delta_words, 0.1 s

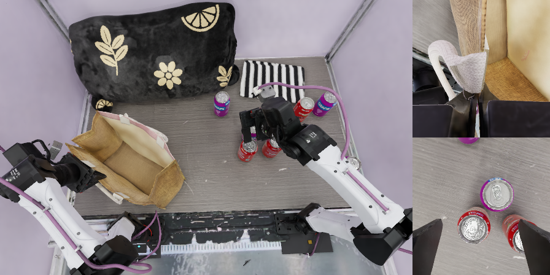R 154 689 312, -26 70 66, 94 3 33, 86. L -337 693 148, 13 92 37, 61 -37 70, 3. Camera 910, -1 93 37, 100 2 0

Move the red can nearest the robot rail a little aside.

R right 2 down 39 near 13 tipnear 4 cw 8 tipright 2 L right 1 down 6 away 1 tipnear 1 tipright 1 close 3
